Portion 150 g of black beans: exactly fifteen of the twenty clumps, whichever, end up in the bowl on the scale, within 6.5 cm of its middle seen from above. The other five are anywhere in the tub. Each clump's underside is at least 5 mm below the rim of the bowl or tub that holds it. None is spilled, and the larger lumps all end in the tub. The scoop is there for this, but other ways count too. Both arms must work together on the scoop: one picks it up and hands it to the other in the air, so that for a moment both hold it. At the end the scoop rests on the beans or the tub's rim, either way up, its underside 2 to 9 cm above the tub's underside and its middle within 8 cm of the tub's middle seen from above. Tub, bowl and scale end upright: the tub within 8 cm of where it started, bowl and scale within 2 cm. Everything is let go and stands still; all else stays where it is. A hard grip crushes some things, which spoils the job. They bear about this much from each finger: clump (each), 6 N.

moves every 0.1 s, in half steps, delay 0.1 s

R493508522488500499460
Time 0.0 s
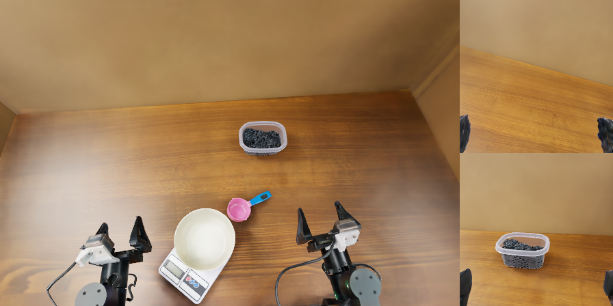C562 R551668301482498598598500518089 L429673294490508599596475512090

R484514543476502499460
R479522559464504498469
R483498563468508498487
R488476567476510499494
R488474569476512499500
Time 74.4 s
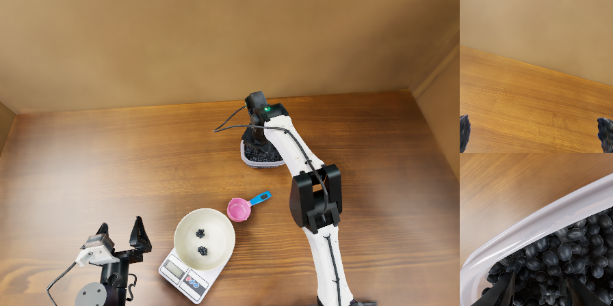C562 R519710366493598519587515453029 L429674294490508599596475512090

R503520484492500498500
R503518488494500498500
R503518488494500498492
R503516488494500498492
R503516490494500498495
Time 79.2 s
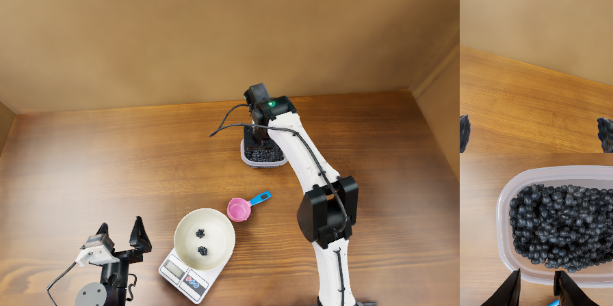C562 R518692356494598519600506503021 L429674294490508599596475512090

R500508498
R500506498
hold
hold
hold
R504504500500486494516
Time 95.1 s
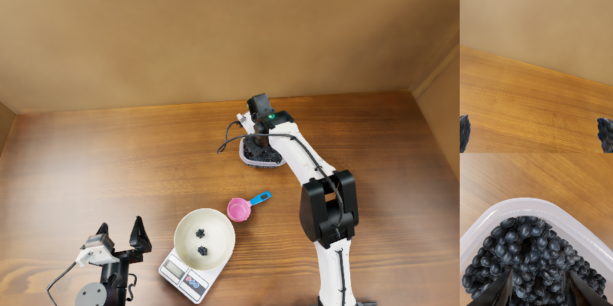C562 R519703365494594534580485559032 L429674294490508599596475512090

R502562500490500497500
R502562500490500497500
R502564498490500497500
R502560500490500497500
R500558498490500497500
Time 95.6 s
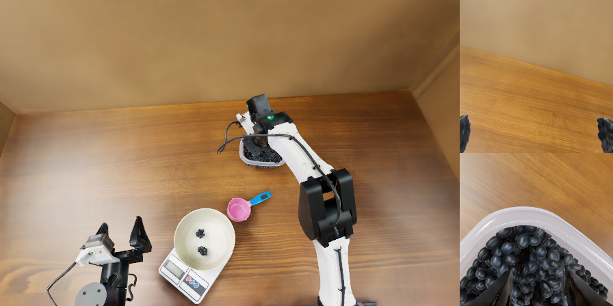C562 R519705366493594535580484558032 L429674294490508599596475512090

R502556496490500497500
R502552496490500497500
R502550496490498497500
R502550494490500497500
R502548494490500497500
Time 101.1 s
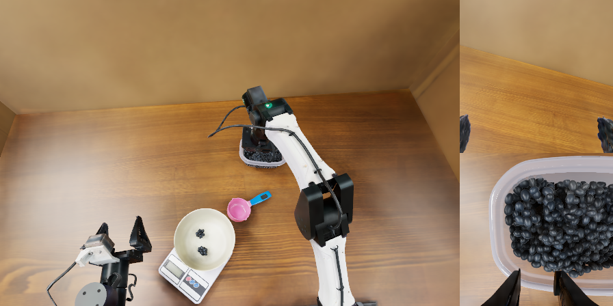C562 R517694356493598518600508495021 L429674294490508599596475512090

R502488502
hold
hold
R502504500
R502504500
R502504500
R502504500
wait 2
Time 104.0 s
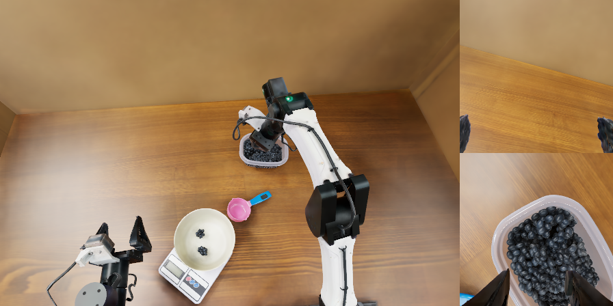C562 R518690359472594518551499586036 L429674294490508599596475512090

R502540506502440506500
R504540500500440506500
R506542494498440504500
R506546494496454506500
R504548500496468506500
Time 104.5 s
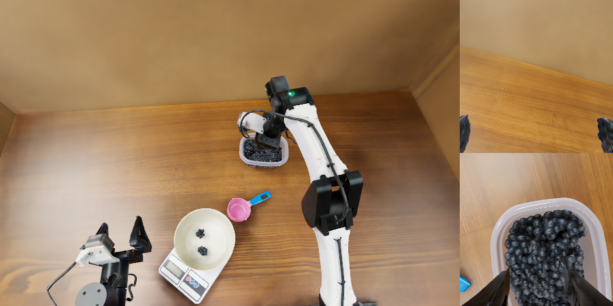C562 R519692359468594509519497598036 L429674294490508599596475512090

R502550500494480508500
R502550498492486508500
R504550498492488508500
R504548496490492507500
R504546494490494505500
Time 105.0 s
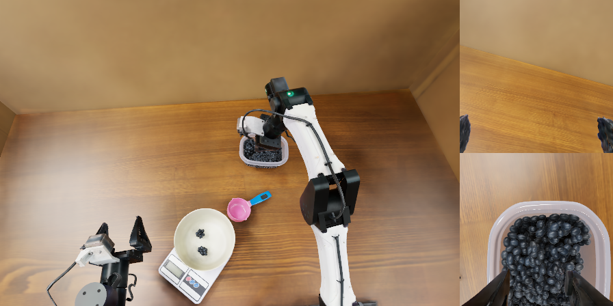C562 R519694359468594506507496600036 L429674294490508599596475512090

R504544494490498505500
R504544494488498505500
R504544494488498505500
R504544494488498505500
R504538496490500505500
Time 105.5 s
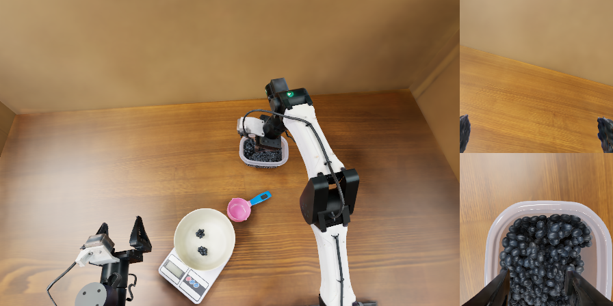C562 R519696359467594505506497600036 L429674294490508599596475512090

R502524494492500504500
R500510494
R498506496
R498506498
hold
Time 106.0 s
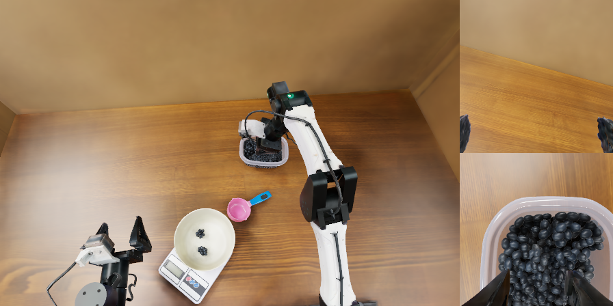C562 R519700359465594502506500600036 L429674294490508599596475512090

hold
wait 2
R497514488496498498492
R491526476492496498492
R487532479494498498500
R486522497
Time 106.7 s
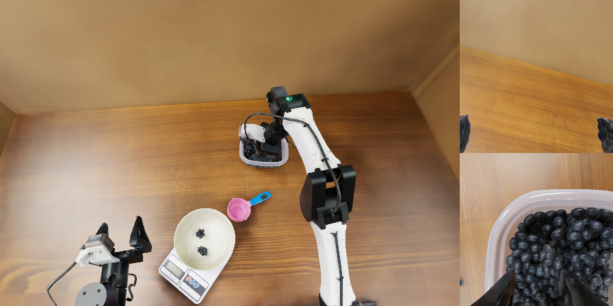C562 R520704356466594497506506600029 L429674294490508599596475512090

R482512505506498500500
R478510505508498500500
R476512503
R476508499
R478504503
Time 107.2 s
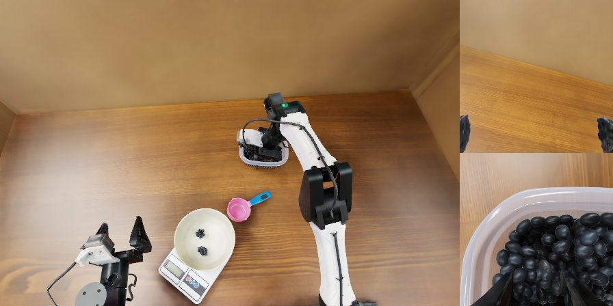C562 R518710357466594498505504600029 L429674294490508599596475512090

R480508501
R482512501502502500500
R482514501
R484510499502502500500
R484506501
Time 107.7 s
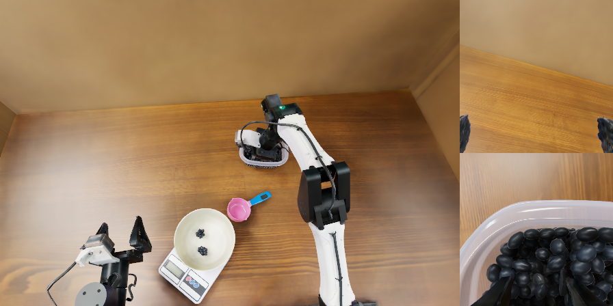C562 R517712358465594500504502600029 L429674294490508599596475512090

R486504497
R490500497
R498500498
R504498500
R508498500500504500500
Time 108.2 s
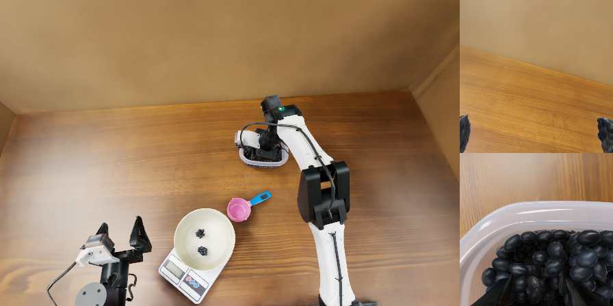C562 R517714358465594500504501600029 L429674294490508599596475512090

R512498501
R510498499
R516498499
R522498499
R520496499
R520496499502502494500
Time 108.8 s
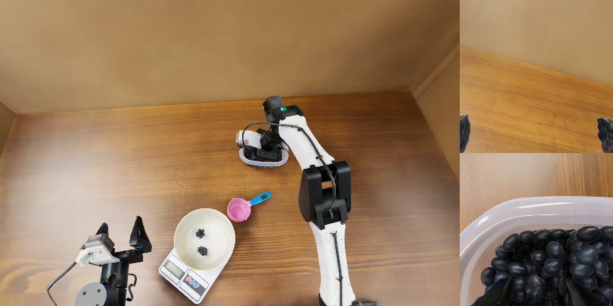C562 R517714358462593500505503600029 L429674294490508599596475512090

R518496501502502494500
R518496501502502492500
R518496501502502492500
R518496501502502492500
R516496501502502494500
R516496501502502494500
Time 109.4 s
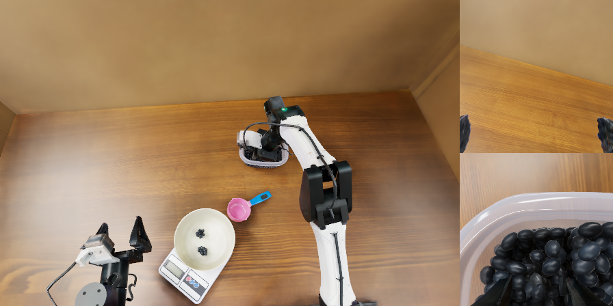C562 R517714358462592500505503600029 L429674294490508599596475512090

R514496503502502494500
R512496503502500494500
R510496505504500494500
R510496507
R508496504
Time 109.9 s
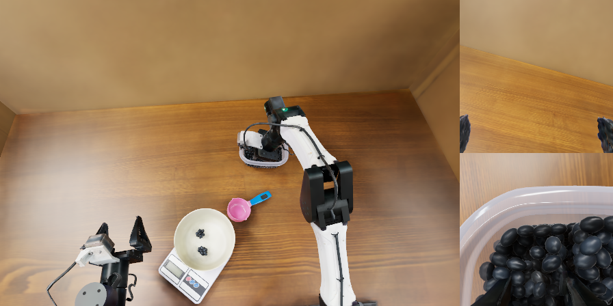C562 R518714357463593500505502600029 L429674294490508599596475512090

R506498502
R504498504
R504498502
hold
hold
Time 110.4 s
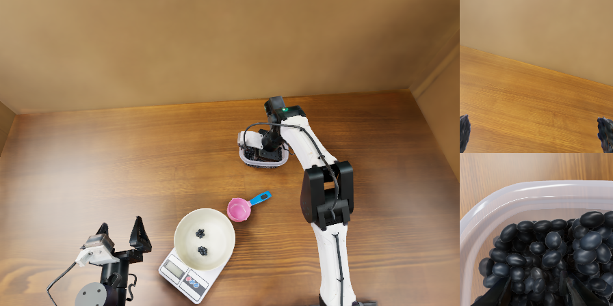C562 R519714357464593501505501600029 L429674294490508599596475512090

R502498502500502500491
R502498502500502500491
R502500502500502500495
hold
hold
hold
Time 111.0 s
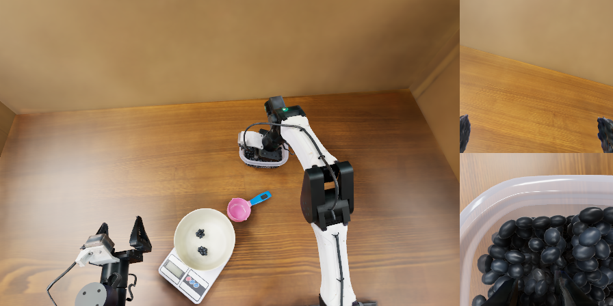C562 R519714358465594501505501600021 L429674294490508599596475512090

R496490502502500504500
R496482504
R496470506506500504500
R495460510510500505500
R493446518514500507500
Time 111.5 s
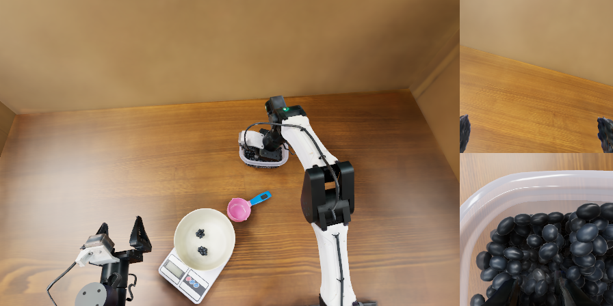C562 R520713358466594502506500600021 L429674294490508599596475512090

R485438519518498509500
R479430513514498509500
R474420501507496510500
R467428488497508510500
R465434484495520510500
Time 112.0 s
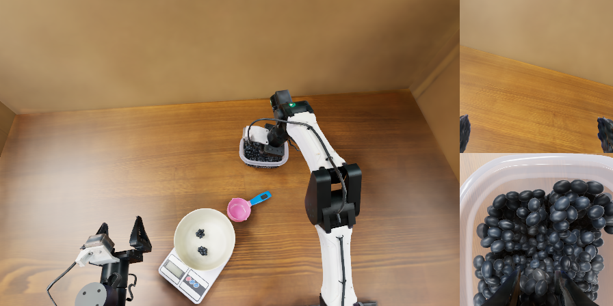C562 R524707359469595506508497600021 L429674294490508599596475512090

R460442490495532510500
R458448492495542512500
R456460490493546514500
R455470488493548514500
R448472491493548514500
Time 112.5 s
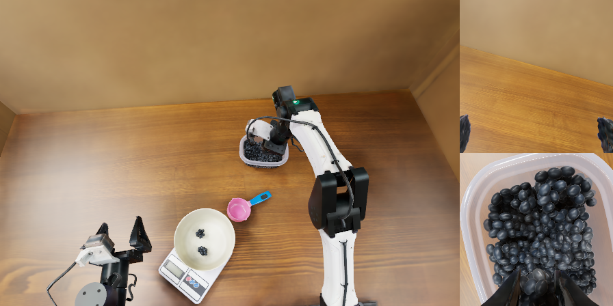C562 R526701359474596510531499595021 L429674294490508599596475512090

R445470489493548514500
R442468491495548514500
R442466491495550514500
R444466491495550514500
R444468491495550514500
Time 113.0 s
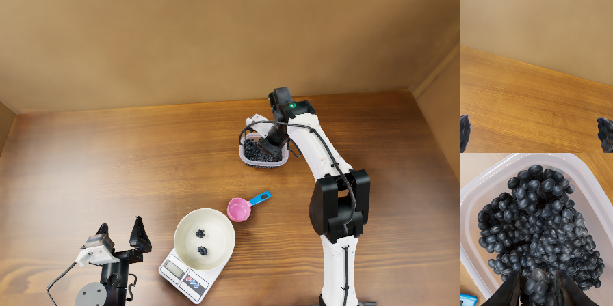C562 R525700359479596516560500580021 L429674294490508599596475512090

R444470491495548516500
R444470493495548516500
R444470493495548516500
R444468493497548516500
R444466493497548516500
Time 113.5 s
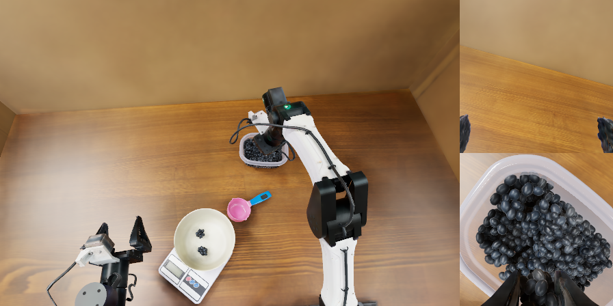C562 R524699359485597519583502556021 L429674294490508599596475512090

R444464495499548514500
R444462495499550514500
R444458497499550516500
R444456501501550516500
R444458503501550516500
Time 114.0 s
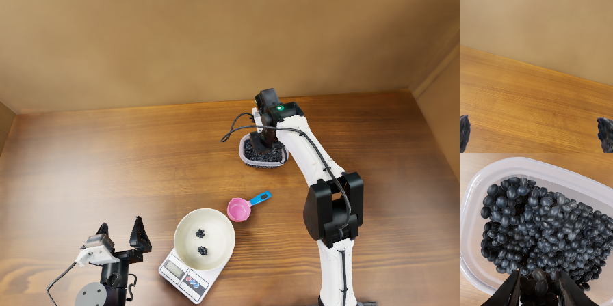C562 R523698358492598520597502526021 L429674294490508599596475512090

R446466495497544514500
R448476489493538512500
R451490485491532512500
R450500489493522512500
R450508491493512512500
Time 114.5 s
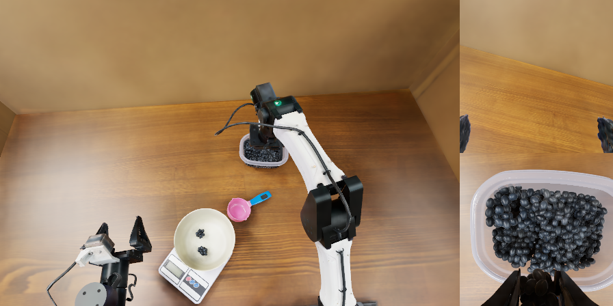C562 R523692357497598521600503498021 L429674294490508599596475512090

R450510493495504510500
R448508495495500510500
R448508495495496510500
R446508495497496512500
R454508494497496510500
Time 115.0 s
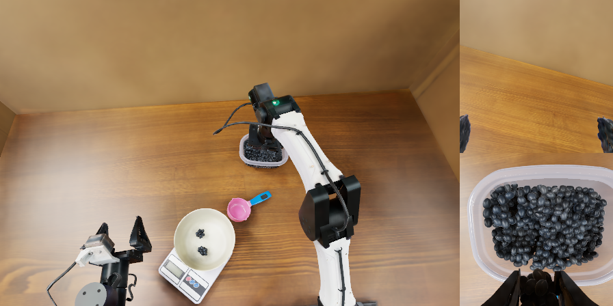C562 R522692356499598519600503493021 L429674294490508599596475512090

R470504496497496510500
R484502501500498506500
R494500502
R498498502
R498498502
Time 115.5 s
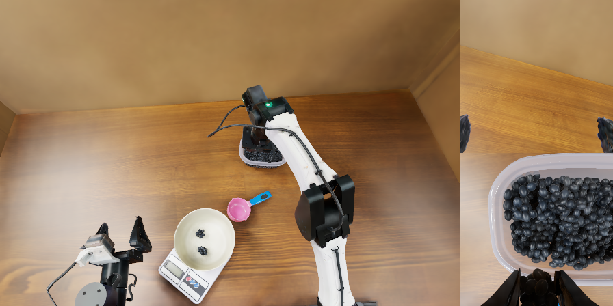C562 R517693355495598517600506494021 L429674294490508599596475512090

R500498502
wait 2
R491492479498500500500
R480486461
R471480442496498498500
R470468430496498498500
R472454430498500500500
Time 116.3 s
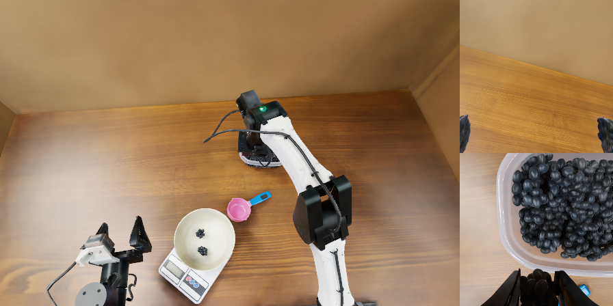C562 R513695351495599515600506495021 L429674294490508599596475512090

R480454429
R482458429498502498500
R482466425494502496500
R482468425494502496500
R484470425494502496500
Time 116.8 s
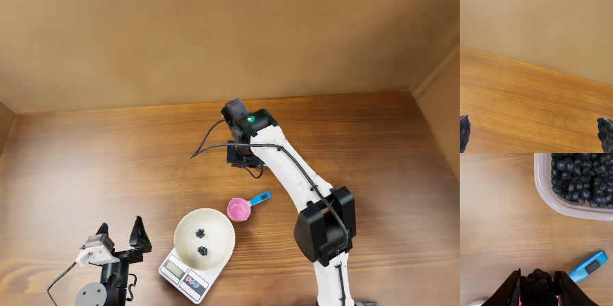C562 R505689339494599513600506497021 L429674294490508599596475512090

R486470423496504496500
R486472425496504496500
R486474423496504494500
R488478425494504494500
R490480423494504494500
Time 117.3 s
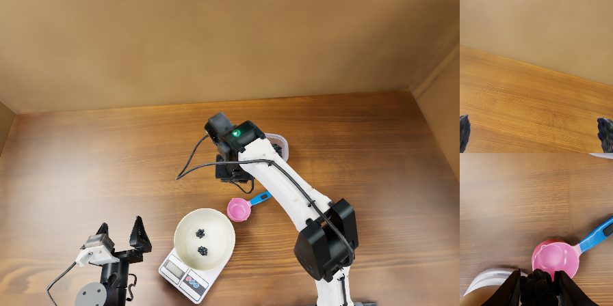C562 R498686324495600508600505498021 L429674294490508599596475512090

R490482425496504494500
R490484425496502494500
R490484425496502494500
R492486425496504494500
R492488425496504494500
